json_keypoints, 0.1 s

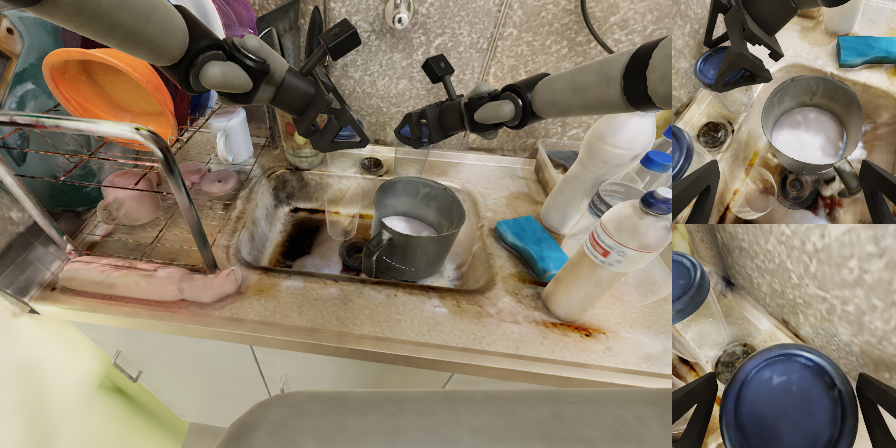R 686 -113 116, 68 47 -56, 58 -82 1, 89. L 532 28 203, 25 -78 -57, -96 -28 -4, 89. Base. Camera 65 60 462, 70 -2 -72, -1 -100 1
{"right": {"points": [604.0, -170.1, 182.9, 654.1, -68.8, 115.0, 717.1, -158.1, 116.3]}, "left": {"points": [501.8, 121.7, 271.8, 479.3, 13.1, 200.7, 584.0, 43.2, 205.2]}, "base": [0.0, 0.0, 0.000]}

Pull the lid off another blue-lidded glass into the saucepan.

{"right": {"points": [604.2, -170.7, 183.1, 654.4, -69.3, 115.1, 717.6, -159.3, 116.5]}, "left": {"points": [501.8, 121.7, 271.8, 479.1, 13.0, 200.7, 584.3, 43.2, 205.3]}}
